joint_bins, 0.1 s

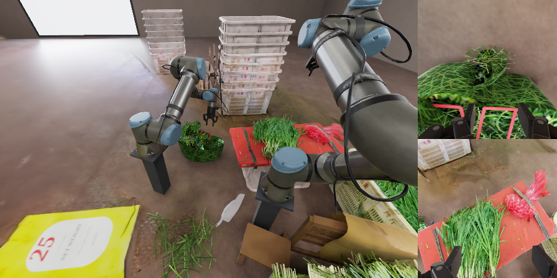R joints -73 -53 -111 -79 83 16, 367 -417 465, 48 1 -88, 0 -100 -1, 88. L joints -89 -150 -79 -62 89 -2, 628 230 -157, -33 -3 -94, 6 -100 1, 57. Camera -533 -241 745, 70 29 -65, 38 -92 0

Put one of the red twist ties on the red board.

128 128 128 128 128 128 255 128 123 136 121 128 126 176
